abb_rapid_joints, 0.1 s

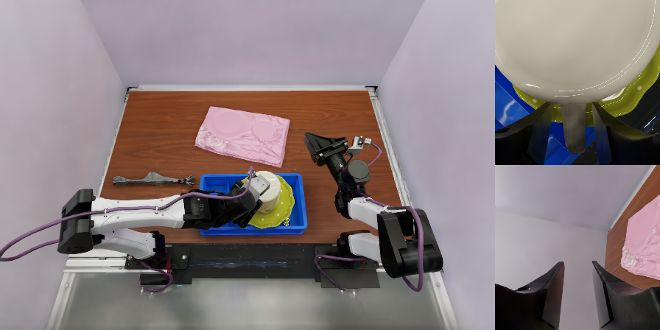R joints 8 67 12 64 -14 82, 324 -186 220, 92 36 13, 18 -11 -98, 31. L joints -78 70 48 -27 -25 -22, 124 17 131, 53 -49 -69, -71 -70 -4, 44. Camera -202 13 947, 51 0 -86, 0 -100 0
T_ROB_R: MoveAbsJ [7.8,67.2,11.7,63.9,-13.6,82.2], vmax, fine, tool0;
T_ROB_R: g_MoveTo 31.1;
T_ROB_L: MoveAbsJ [-77.6,69.8,48.1,-27.5,-24.5,-21.7], vmax, fine, tool0;
T_ROB_L: g_MoveTo 44.5;

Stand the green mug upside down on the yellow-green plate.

T_ROB_R: g_MoveTo 29.7;
T_ROB_L: MoveAbsJ [-77.5,69.0,48.1,-24.7,-23.9,-21.4], vmax, fine, tool0;
T_ROB_L: g_MoveTo 44.8;
